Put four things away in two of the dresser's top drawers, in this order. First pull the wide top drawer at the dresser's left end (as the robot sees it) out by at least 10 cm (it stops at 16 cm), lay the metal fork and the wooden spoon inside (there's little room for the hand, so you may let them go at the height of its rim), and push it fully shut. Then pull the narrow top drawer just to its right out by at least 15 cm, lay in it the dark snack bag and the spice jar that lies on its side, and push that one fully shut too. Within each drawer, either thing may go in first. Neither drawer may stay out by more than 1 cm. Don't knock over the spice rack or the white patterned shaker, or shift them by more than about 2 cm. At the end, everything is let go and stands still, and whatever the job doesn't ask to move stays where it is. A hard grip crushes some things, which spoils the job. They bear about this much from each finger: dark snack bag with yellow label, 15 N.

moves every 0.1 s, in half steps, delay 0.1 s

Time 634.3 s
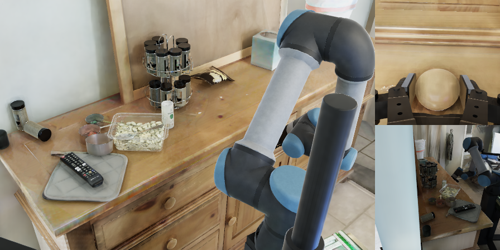C535 R583748567461579547423500436043

R496498498
R504506506
R508514511
R502504505
R501506507
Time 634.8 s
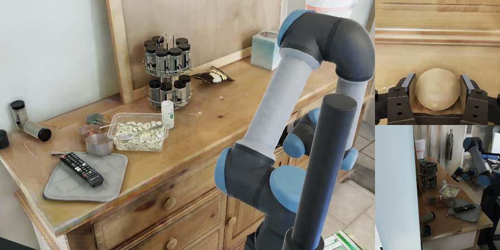C535 R584748566460579547423499436043

R505508509
R498500504
R501510512
R508516515
R505514513
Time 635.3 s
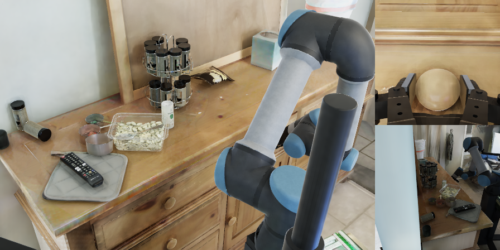C535 R584748566460578547423498437043

R506516516
R503514512
R505518518503498495500
R498512513503496495500
R496512513503496495500
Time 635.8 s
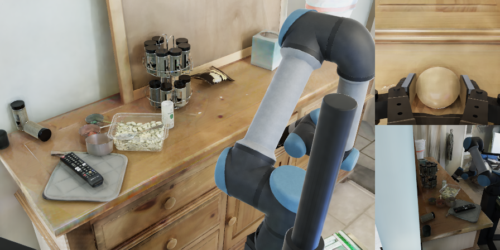C535 R584747566460578547422498437043

R497514516503496495500
R498512513503496495500
R494514517503496493500
R496512513501496494500
R494518517503494493500
